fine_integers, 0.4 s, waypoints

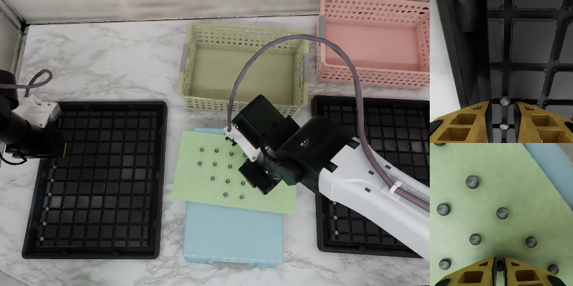R 287 -52 101, 15 13 -98, 66 -75 0, 7. L 354 413 34, 0 0 -100, -3 -100 0, 18. Camera 145 32 694, 32 0 -95, -3 -100 -1
28662,-5216,10059,-28568,-10845,-2855,705,35422,41277,3361,-31365,444,-28,1792

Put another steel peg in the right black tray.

29149,-5728,12059,-28543,-10879,-2704,258,34372,39303,7361,-31374,542,34,1810
